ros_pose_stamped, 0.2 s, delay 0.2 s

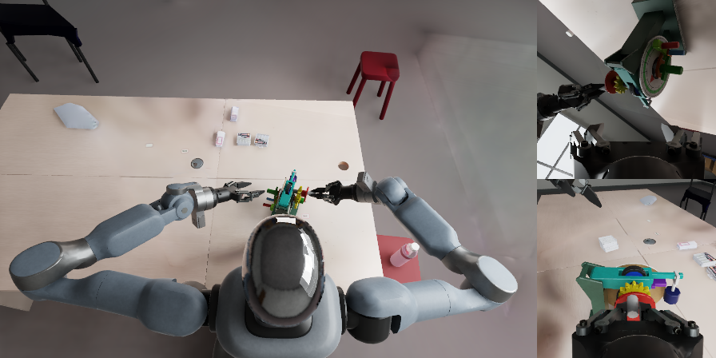R 457 -141 205, 25 80 -55, 96 -29 1, 15. L 429 68 290, 46 -78 -42, 64 62 -45, 80. Camera -116 27 1247, 52 0 -85, 2 -100 1
right_pose: {position: {x: 0.4565, y: -0.1410, z: 0.2045}, orientation: {x: -0.706, y: -0.524, z: -0.385, w: 0.281}}
right_gripper: {position: 0.0153}
left_pose: {position: {x: 0.4290, y: 0.0678, z: 0.2902}, orientation: {x: 0.215, y: 0.815, z: -0.380, w: 0.382}}
left_gripper: {position: 0.0796}

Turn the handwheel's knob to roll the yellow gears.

right_pose: {position: {x: 0.4484, y: -0.1383, z: 0.1997}, orientation: {x: -0.705, y: -0.524, z: -0.384, w: 0.285}}
right_gripper: {position: 0.0000}
left_pose: {position: {x: 0.4290, y: 0.0678, z: 0.2902}, orientation: {x: 0.214, y: 0.815, z: -0.380, w: 0.382}}
left_gripper: {position: 0.0797}
